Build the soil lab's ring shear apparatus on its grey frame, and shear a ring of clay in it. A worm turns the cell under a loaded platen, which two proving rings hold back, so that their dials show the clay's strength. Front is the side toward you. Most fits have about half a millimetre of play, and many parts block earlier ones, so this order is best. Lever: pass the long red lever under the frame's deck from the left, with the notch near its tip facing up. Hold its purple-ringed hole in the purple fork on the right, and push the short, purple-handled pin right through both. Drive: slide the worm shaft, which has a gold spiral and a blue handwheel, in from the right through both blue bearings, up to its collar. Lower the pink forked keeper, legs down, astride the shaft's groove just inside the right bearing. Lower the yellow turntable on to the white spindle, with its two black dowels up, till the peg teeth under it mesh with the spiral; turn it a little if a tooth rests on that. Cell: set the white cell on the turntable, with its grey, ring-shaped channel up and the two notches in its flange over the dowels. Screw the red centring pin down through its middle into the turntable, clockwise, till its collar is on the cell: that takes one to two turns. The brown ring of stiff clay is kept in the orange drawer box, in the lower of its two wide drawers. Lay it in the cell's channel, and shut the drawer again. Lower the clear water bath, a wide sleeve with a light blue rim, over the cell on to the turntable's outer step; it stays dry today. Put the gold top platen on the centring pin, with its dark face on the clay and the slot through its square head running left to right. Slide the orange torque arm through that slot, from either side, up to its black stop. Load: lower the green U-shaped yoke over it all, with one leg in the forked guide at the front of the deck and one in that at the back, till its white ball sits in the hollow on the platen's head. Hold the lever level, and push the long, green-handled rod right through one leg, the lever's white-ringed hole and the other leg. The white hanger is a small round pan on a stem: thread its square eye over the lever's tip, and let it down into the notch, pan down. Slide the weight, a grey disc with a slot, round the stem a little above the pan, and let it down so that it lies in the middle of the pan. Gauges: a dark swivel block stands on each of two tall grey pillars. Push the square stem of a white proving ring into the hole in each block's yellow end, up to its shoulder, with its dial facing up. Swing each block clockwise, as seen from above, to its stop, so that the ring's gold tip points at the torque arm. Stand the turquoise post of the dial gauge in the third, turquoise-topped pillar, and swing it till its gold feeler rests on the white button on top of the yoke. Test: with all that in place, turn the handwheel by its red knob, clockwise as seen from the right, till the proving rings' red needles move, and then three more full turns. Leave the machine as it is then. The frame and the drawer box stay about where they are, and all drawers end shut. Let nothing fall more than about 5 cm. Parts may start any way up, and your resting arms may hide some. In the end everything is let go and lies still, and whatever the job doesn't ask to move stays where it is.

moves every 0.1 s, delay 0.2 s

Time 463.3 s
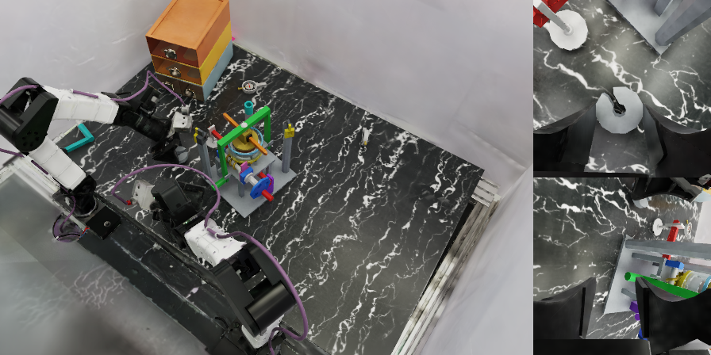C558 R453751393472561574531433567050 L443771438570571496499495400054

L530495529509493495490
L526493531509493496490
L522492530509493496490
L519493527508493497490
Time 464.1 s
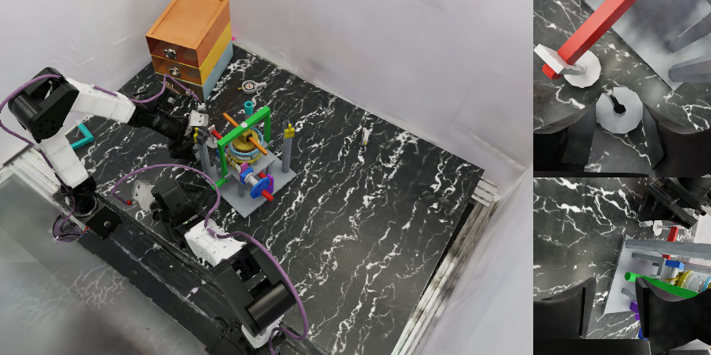C558 R453751393472561574531433567050 L454773441572569497499497400054

L511494523507494498490
L512494523507494498490
L512494523507494497490
L511494521507494498490
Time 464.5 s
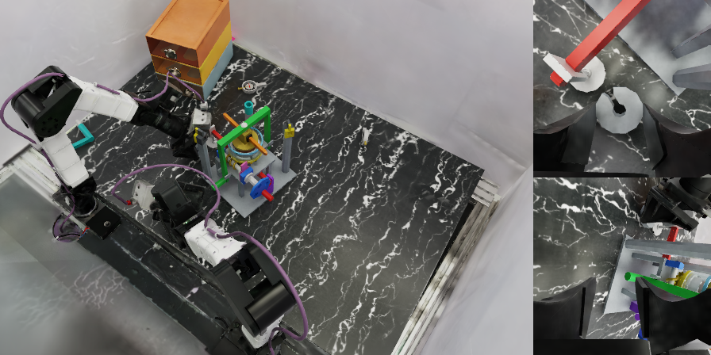C558 R453751393472561574531433567050 L455772442572569497499497400054

L509495521507494498490
L509494520507494498490
L508495520507494498490
L508495520507494498490
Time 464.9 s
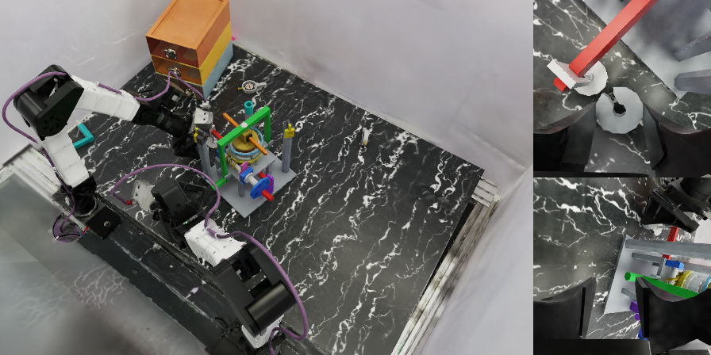C558 R453751393472561574531433567050 L456772443572569497499497400054

L507494519506494498490
L506495515505496498490
L504495510504497498490
L502498505
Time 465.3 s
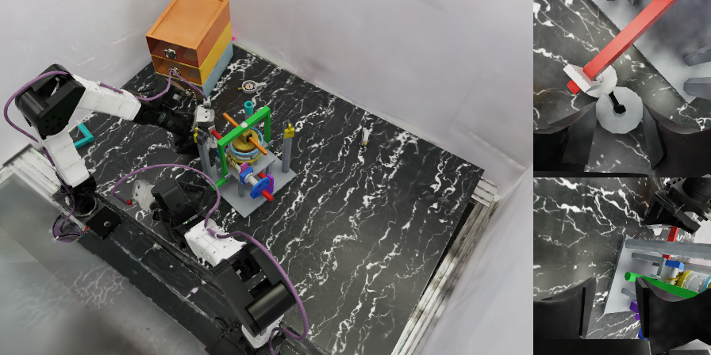C558 R453751393472561574531433567050 L457772446572569502503501400054

hold
hold
L499502498
L498502497
